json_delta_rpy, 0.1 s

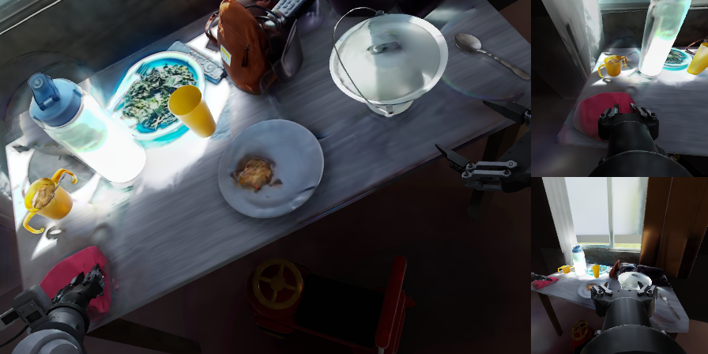R 415 -330 249, 93 26 -27, 28 -96 1, 90. L 594 360 32, 74 5 -67, 6 -100 0, 33. Camera 141 -97 844, 50 6 -87, -37 -89 -27

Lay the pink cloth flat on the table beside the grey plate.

{"left": {"position": {"x": -0.1, "y": 0.2, "z": -1.7}, "grip": 0.00}}
